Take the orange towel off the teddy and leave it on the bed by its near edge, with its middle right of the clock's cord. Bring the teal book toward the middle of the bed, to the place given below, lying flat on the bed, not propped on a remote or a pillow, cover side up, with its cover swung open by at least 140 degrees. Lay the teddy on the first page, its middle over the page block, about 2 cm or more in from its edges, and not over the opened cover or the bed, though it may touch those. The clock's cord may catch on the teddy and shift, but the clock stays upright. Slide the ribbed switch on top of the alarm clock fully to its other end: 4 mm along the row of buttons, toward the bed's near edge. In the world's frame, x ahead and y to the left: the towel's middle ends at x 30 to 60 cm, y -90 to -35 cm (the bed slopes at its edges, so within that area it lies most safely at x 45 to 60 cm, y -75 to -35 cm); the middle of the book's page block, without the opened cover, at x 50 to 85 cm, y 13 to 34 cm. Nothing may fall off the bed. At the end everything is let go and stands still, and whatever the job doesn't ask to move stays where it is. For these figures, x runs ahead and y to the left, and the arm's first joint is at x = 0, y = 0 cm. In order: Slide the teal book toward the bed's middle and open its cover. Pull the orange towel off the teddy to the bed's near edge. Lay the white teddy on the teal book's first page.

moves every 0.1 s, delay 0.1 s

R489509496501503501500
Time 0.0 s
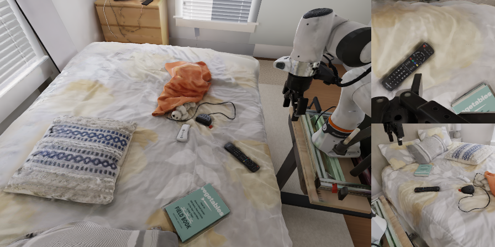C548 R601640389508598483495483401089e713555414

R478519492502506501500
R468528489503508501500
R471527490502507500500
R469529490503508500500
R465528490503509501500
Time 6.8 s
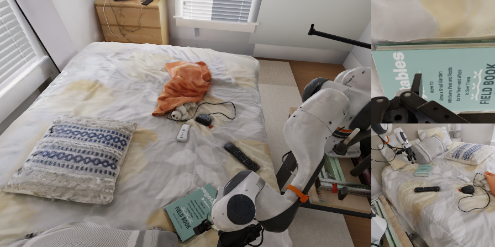C548 R526712316488597522413500451089e623609373

R512545499
R512547499
R511543499
R508540501
R505537502
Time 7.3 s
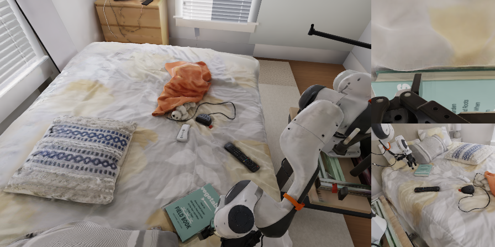C548 R530728316490597522413502451089e622615371

R498526508
R493517513
R490509520501499503500
R489504524502498503500
R490503527502498503500
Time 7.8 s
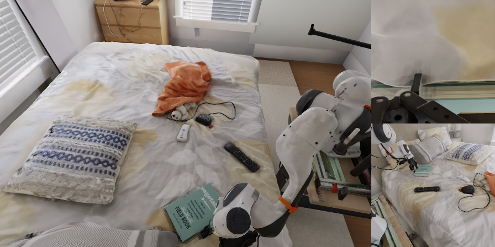C548 R529737320489597523413502452089e621619371

R490503530503498503500
R490502534503498503500
R491501536502499502500
R492500537502499502500
R493498537502499502500
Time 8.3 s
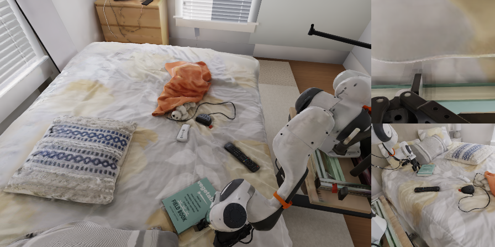C548 R525739328485595527413501451089e621619372

R494496537502498502500
R495496537503498502500
R496495538503498501500
R496496538503499501500
R496496538
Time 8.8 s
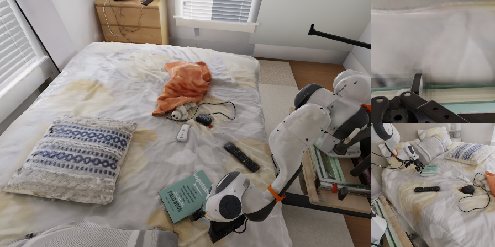C548 R521739339483593532413500451089e620617374

R496496538502498501500
R496496538502498501500
R497496538502498501500
R497495536502498501500
R498495536502497501500
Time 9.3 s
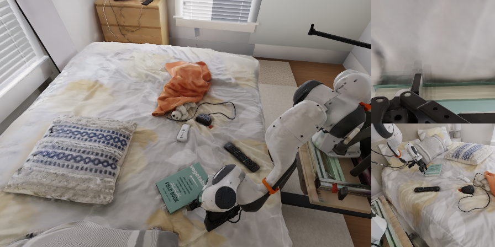C548 R517740350481592535412500452089e619616376

R498495534502497501500
R499496532
R501495529
R502494525
R503489521
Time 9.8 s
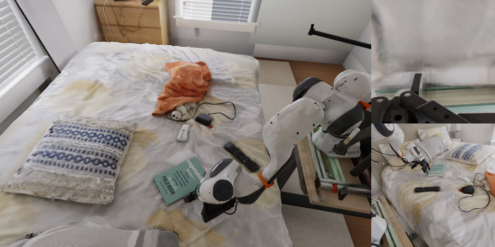C548 R514739359479590538412500452089e618615378

R504484517499498498500
R505479514499497498500
R505475513499497498500
R505468516499497498500
R504462520499497498500
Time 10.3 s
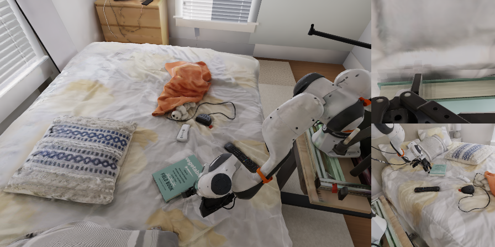C548 R513735362478590538412499452089e618611380

R502450528500497498500
R502440535500498497500
R499437544500498497500
R497439549499498497500
R498451550499498496500
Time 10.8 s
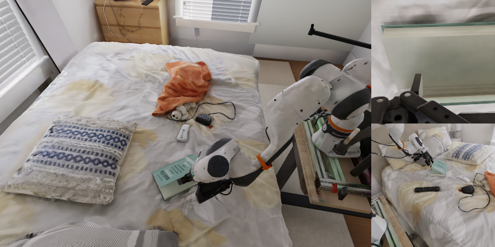C548 R507717371477589538412498452089e619601385

R499464547499498496500
R500474542498498496500
R498484540498497496500
R496489540498497496500
R494492541498497496500
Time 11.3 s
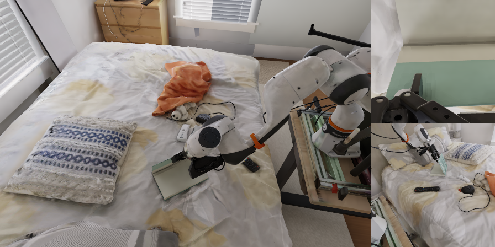C548 R501704389477589539412499452089e620594393

R491497541497498497500
R487501540497498498500
R484505539497497498500
R482514537497497499500
R480522535497496499500
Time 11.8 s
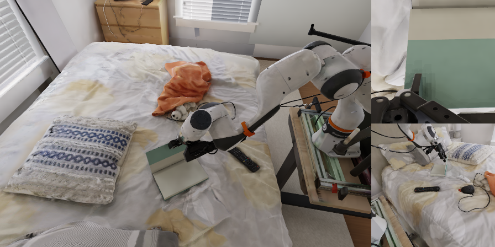C548 R498703404480589540412501453089e618594398

R479528533497496500500
R479533530497497500500
R480534526497497500500
R482532521497497500500
R484528516497497500500
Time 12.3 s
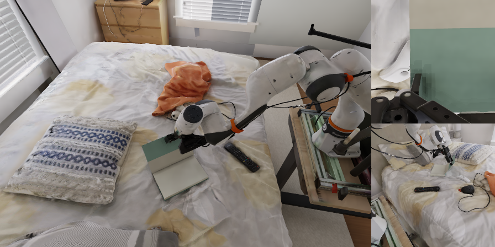C548 R492711419481590540412502453089e613602404

R486524512497497501500
R488521508498496501500
R491518506498496501500
R492515504498497500500
R493513504497497500500
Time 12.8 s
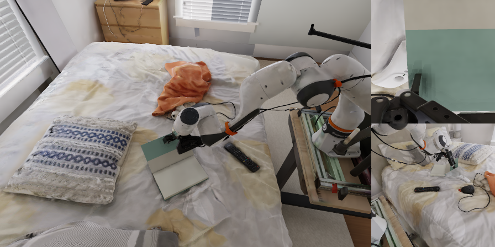C548 R490719424480590540412502452089e610609406

R493512504497497500500
R494512504497497500500
R494513504497497500500
R495510503497497500500
R495508501497497500500
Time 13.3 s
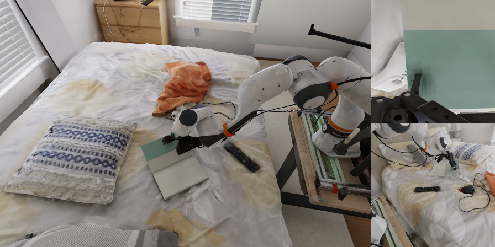C548 R489722425480590540412502452089e609613407

R496506500497497501500
R496504500497497501500
R497504500497498500500
R498504500497498500500
R498503501497498500500
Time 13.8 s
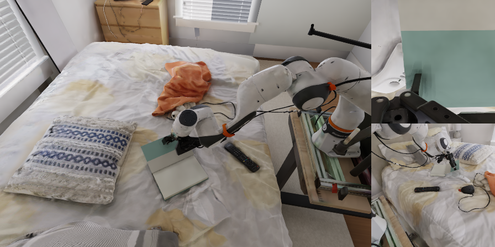C548 R488723425480590539412502452089e609614407

R499503500
R500502499
R501501497
R501500496
R501500497
